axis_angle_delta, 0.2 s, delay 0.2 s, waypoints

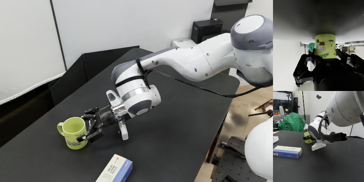R 668 -12 60, 64 67 -38, -72 69 0, 88. Camera 147 381 751, 42 -66 -63, -85 -53 0

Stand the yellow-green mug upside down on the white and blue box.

position: 0.7 0.4 -0.4; rotation: 0.40 -0.78 0.49 0.3; gripper: 8.7
